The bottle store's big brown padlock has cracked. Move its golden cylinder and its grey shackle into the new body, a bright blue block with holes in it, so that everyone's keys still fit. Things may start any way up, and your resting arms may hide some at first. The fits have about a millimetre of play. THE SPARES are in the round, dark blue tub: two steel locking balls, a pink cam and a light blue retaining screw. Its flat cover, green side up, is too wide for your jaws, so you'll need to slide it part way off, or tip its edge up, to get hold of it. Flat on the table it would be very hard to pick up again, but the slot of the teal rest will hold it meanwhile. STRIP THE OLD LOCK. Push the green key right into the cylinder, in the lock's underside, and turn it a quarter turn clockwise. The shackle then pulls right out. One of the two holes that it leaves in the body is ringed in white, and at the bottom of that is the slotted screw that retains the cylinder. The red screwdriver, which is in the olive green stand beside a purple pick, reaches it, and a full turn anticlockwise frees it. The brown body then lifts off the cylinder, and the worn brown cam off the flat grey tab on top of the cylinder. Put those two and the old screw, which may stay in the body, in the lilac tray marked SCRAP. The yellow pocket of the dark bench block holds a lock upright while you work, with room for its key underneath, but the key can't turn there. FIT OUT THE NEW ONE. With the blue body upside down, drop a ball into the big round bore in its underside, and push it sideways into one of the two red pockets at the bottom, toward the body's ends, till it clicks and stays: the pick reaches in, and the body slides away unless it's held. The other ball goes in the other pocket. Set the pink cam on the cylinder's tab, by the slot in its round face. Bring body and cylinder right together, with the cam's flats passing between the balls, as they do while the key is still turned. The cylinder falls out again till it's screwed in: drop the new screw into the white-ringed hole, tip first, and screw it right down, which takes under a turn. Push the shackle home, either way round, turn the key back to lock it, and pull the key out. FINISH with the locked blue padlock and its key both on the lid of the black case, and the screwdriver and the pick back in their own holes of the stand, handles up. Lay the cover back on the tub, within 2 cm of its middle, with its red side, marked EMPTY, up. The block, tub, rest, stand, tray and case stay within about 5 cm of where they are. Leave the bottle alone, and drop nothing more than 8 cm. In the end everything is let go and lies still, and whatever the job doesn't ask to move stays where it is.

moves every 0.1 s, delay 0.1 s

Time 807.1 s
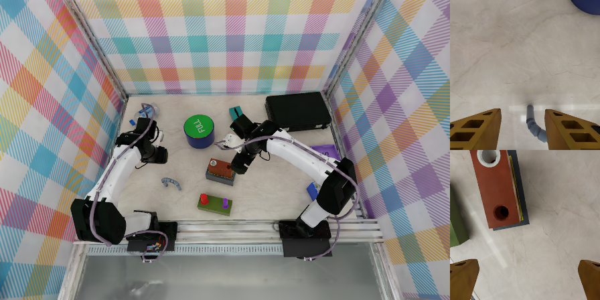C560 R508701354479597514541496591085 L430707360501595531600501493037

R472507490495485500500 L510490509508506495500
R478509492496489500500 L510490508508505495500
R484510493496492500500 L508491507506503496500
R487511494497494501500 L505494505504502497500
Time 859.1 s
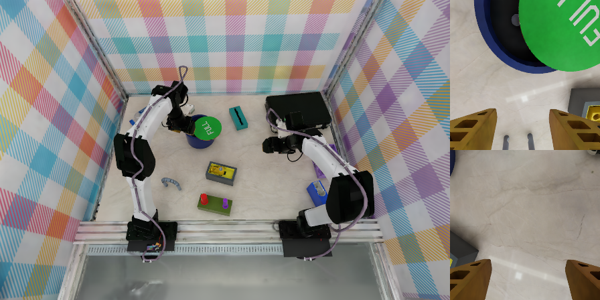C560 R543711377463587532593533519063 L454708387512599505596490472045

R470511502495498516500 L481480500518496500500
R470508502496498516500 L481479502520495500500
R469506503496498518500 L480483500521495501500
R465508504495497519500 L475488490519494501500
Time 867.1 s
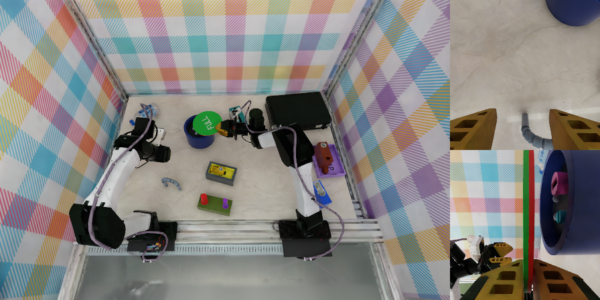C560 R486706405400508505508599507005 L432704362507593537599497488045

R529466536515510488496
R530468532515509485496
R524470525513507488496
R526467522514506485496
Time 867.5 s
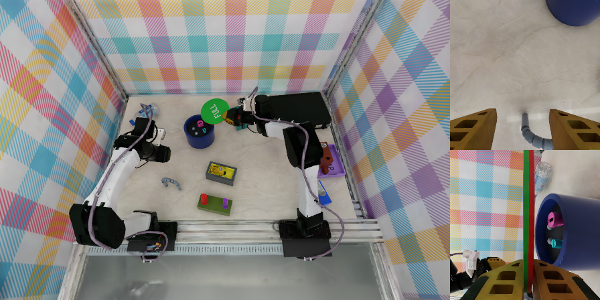C560 R494701416403520517522596515005 L432704362507593537599497488045

R529468520514506482496
R531469518513506479496
R532469515513505477496
R530475508511504475496
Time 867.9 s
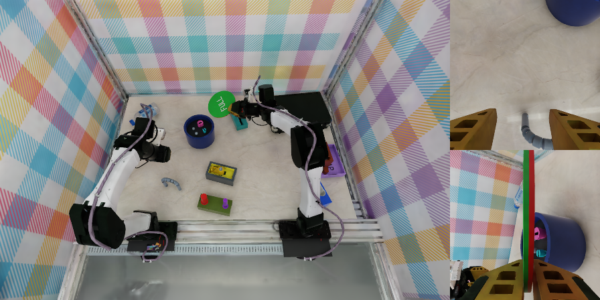C560 R501697422410537525542588522005 L432704362507593537599497488045

R527481504509503474496
R525486499508502473496
R523488498507501473496
R520490497507500473496
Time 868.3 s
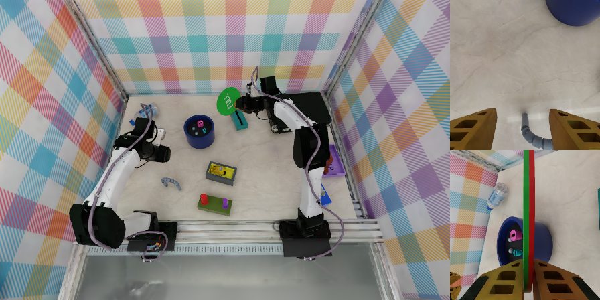C560 R508697423424558530565572526005 L432704362507593537599497488045

R517492497507500474496
R514498497507500474496
R510503497506499473496
R509505502507500473496
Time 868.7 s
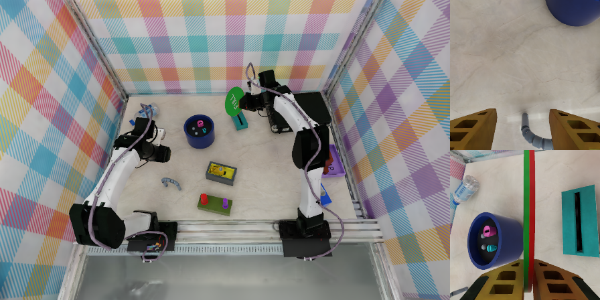C560 R512697422442574534582550529005 L432704362507593537599497488045

R509506507508500474496
R510513510509501474496
R510517512509502474496
R508515515510503474496
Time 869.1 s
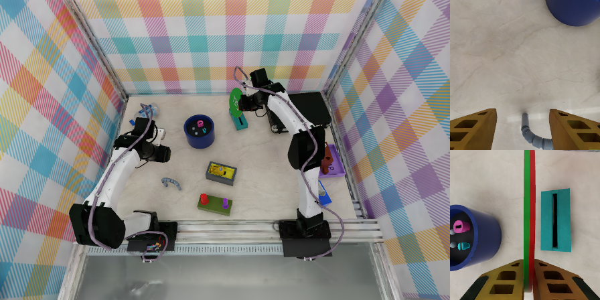C560 R513700423463584540591525533005 L432704362507593537599497488045

R506511519512503475496
R504508518511503482496
R504507514508502489496
R504505513507502495496
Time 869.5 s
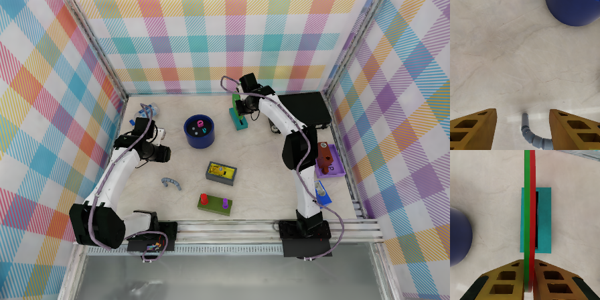C560 R514704424481587546594503534005 L432704362507593537599497488045

R503507513506502498496
R500509512505502500496
R498504512505502501496
R497503513506501501496
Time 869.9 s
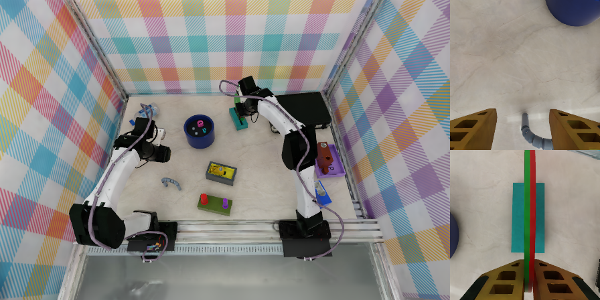C560 R515708424484587546594499534005 L432704362507593537599497488045

R497501512505501502496
R497500511505501502496
R496497511505501502496
R496497510505501502496
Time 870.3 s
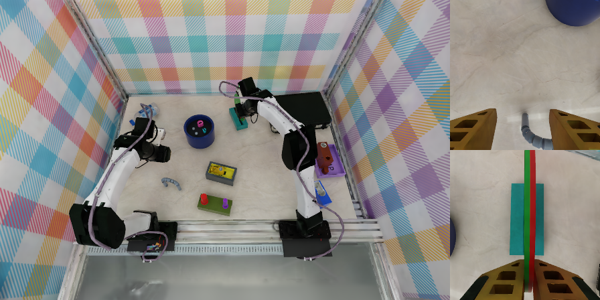C560 R515709425484587547594499534005 L432704362507593537599497488045

R496497510504501502496
R497497509504501502496
R497497508503501502496
R498499506
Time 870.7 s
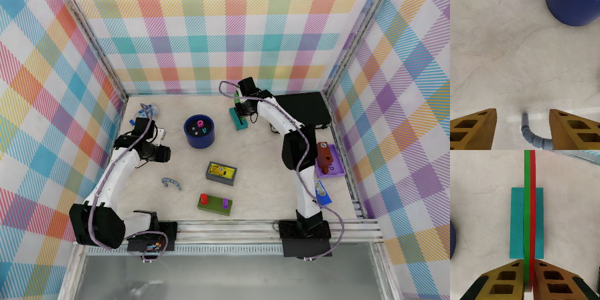C560 R515708426484585549594499533005 L432704362507593537599497488045

R499500504
R499501503
R500502501
hold
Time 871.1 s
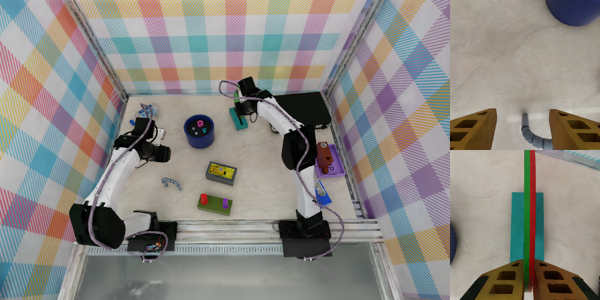C560 R514709427483585550594499533005 L432704362507593537599497488045

R500498501
R500497501
R500497501
R500497501
R500497501
R500497501
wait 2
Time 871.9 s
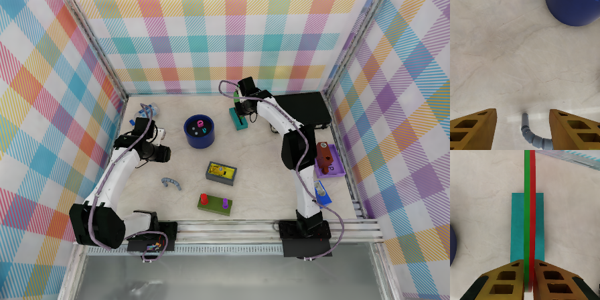C560 R514708427483585551594499533005 L432704362507593537599497488045

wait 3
R501504499
R502507498
R503510498499500501496
R503511498
R502510497
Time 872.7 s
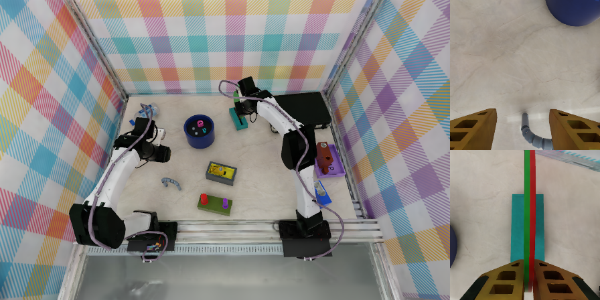C560 R514709427483585550594499533005 L432704362507593537599497488045

R501507497
R501505498
R501505498
R502502498
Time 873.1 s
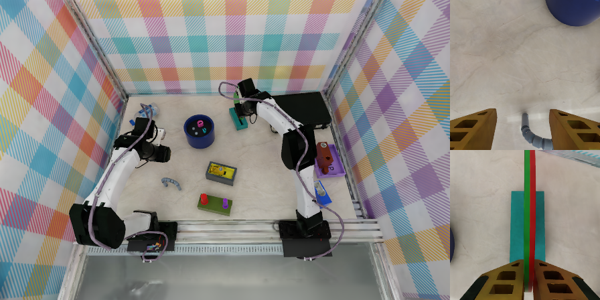C560 R514712427484585550594499533005 L432704362507593537599497488045

R501498499
R501496500
R500495500
R500494500
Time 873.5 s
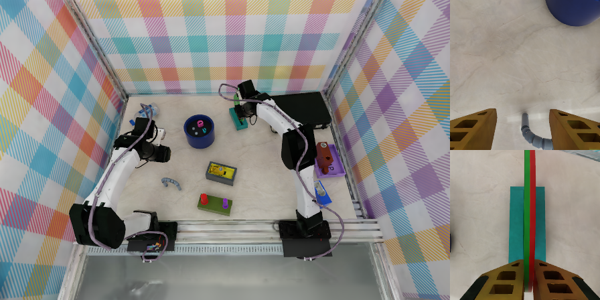C560 R515713427484585549594499533005 L432704362507593537599497488045

R500494499
R500495499
R500495499
R500494500
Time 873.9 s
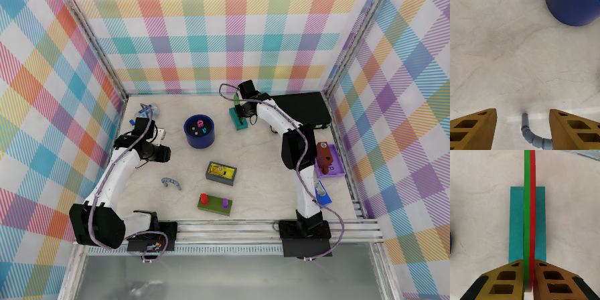C560 R515713427483585549594500533005 L432704362507593537599497488045

R500494500
R500494500
R500495500
R500496500
R500504500
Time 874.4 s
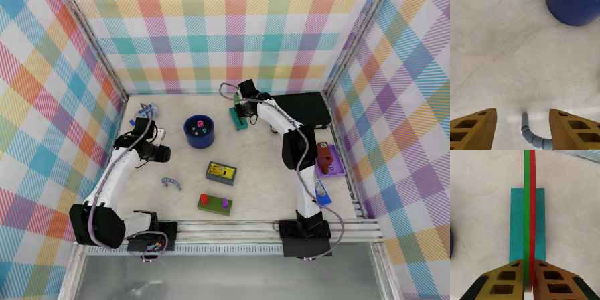C560 R515711427483585550594500533005 L432704362507593537599497488045

R500511500
R500516500
R500516501
R499514502
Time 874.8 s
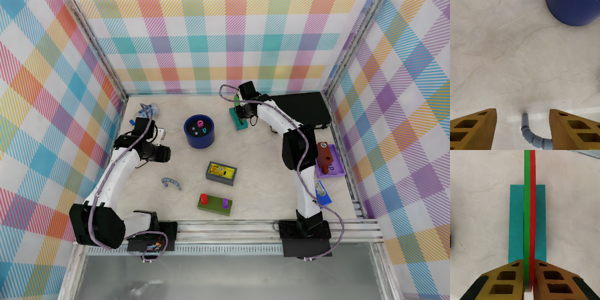C560 R515715426483585549594500533005 L432704362507593537599497488045

R499509503
R499509503
R499510502
R499513501
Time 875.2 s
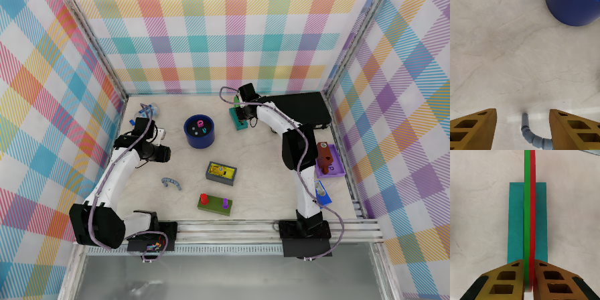C560 R515716427482585550594500533005 L432704362507593537599497488045

R499515501
R499512501
R499509502
R499508501
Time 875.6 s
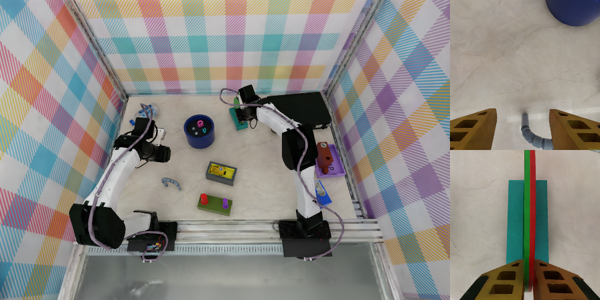C560 R515718426482585550594500533005 L432704362507593537599497488045

R499508501
R500508501
R500508500
R500509500
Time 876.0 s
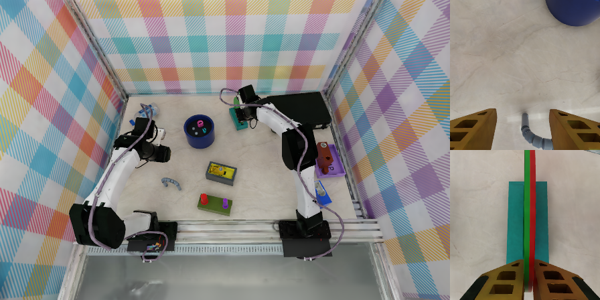C560 R515718427482584551594500533005 L432704362507593537599497488045

R500509500
R500508500
R500507500
R500507500
R500507500
R500507500
R500507500
R500506500
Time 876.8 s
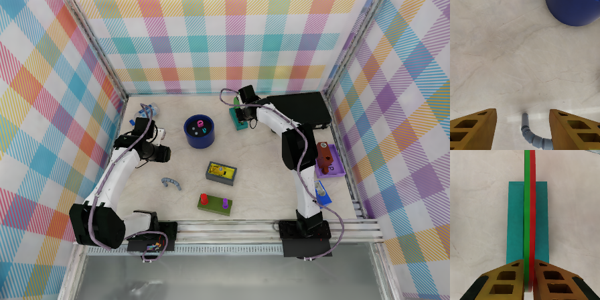C560 R515719427482585550594500533005 L432704362507593537599497488045

R500503500
hold
hold
R500501500500500500531 L500500500500500500519
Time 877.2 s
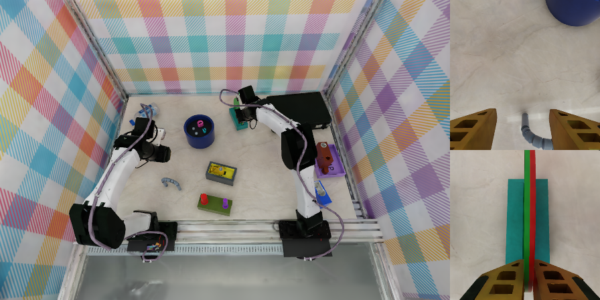C560 R515719427482585550594500533005 L432704362507593537599497488045

R500501500500500500531 L500500500500500500519
R500501500500500500522 L500500500500500500510
hold
hold
